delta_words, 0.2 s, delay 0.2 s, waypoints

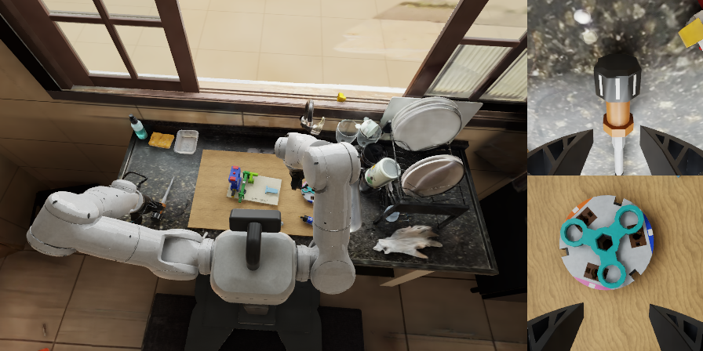R 163 1085 551, 25 97 0, -32 9 -94, 47. L -428 1127 451, 7 96 26, -98 1 21, 44. Camera 1209, 1 88 47, 100 -1 0

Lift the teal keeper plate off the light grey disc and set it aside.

R right 3 tipnear 2 ccw 4 open 1 L left 4 down 5 near 3 ccw 1 close 1
